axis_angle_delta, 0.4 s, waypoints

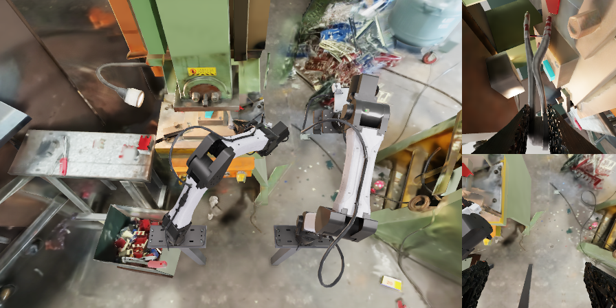R 276 -279 321, 52 -2 -86, -1 -100 2, 94. L 408 16 133, 75 61 -27, -41 11 -91, 20. Camera -191 16 984, 48 2 -88, 0 -100 -2

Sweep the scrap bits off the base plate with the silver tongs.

right position: 0.0 0.0 0.0
left position: 0.3 -5.5 0.0; rotation: -0.47 0.02 -0.88 6.6; gripper: 0.0
